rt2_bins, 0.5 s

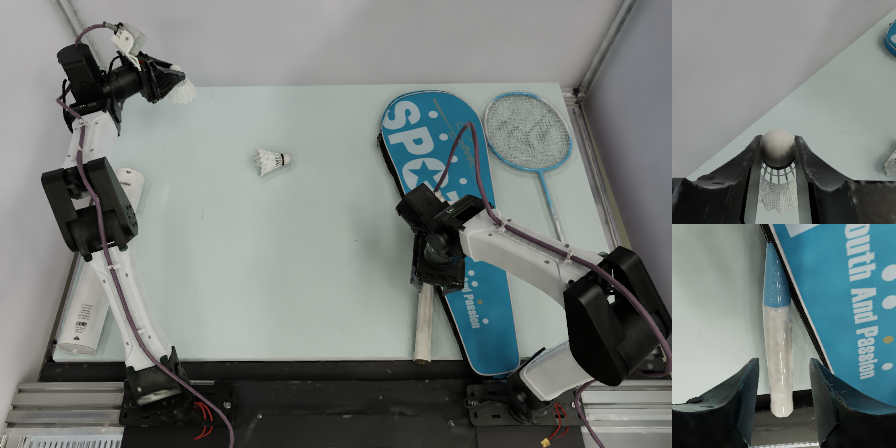R 204 -156 64, 21 -5 -98, -16 -99 2, 40. L 633 358 201, 71 -70 -9, -70 -71 -5, 23. Camera -183 3 947, 51 2 -86, 0 -100 -2

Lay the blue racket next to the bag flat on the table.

0 149 80 133 132 131 135 135 128 128 128 128 128 128 220
